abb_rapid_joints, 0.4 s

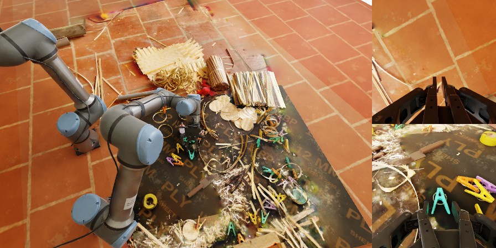R joints -56 -130 -84 -98 71 159, 544 -120 20, -34 -62 -71, -88 47 1, 48. L joints 30 -105 -80 -85 90 -121, -183 812 278, 0 0 -100, -86 50 0, 12. Camera 311 -507 1051, 23 47 -85, 89 -45 0
T_ROB_R: MoveAbsJ [-55.9,-129.6,-83.5,-98.3,70.9,158.5], vmax, fine, tool0;
T_ROB_R: g_MoveTo 48.1;
T_ROB_L: MoveAbsJ [29.9,-104.9,-80.0,-85.4,90.4,-120.8], vmax, fine, tool0;
T_ROB_L: g_MoveTo 12.0;

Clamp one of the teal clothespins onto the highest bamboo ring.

T_ROB_R: MoveAbsJ [-55.6,-129.9,-83.9,-97.9,70.4,158.2], vmax, fine, tool0;
T_ROB_R: g_MoveTo 6.1;
T_ROB_L: g_MoveTo 11.3;
